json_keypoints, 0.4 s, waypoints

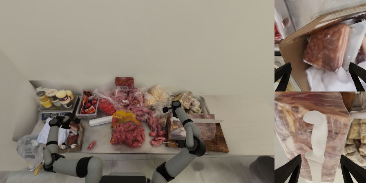R 527 -382 290, 0 -27 -96, 100 -3 1, 60. L 483 562 215, 25 10 -96, -97 9 -24, 89. Camera -69 -68 1206, 69 3 -73, 2 -100 -2
{"right": {"points": [526.6, -349.4, 405.6, 487.4, -380.7, 289.6, 566.9, -383.4, 290.7]}, "left": {"points": [453.3, 549.5, 330.7, 430.5, 566.6, 202.0, 536.0, 556.6, 228.2]}}

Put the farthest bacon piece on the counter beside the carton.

{"right": {"points": [526.7, -349.3, 405.6, 487.2, -380.7, 289.6, 567.1, -383.4, 290.7]}, "left": {"points": [453.7, 545.8, 278.4, 430.1, 563.9, 149.8, 536.3, 554.5, 175.9]}}
